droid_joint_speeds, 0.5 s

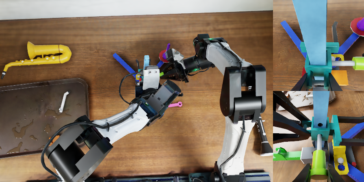R joints 2 131 94 -63 -65 -88, 396 -82 97, -10 90 -42, 99 4 -17, 20. L joints -51 107 63 -7 -43 -36, 367 -16 106, 81 8 -58, 6 -100 -5, 22. Camera 27 35 890, 36 -1 -93, -4 -100 0

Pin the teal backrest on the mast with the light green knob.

[0.00, 0.01, 0.02, -0.03, 0.00, -0.01, 0.92, 0.00, 0.00, 0.00, 0.00, 0.00, 0.00, 0.89]
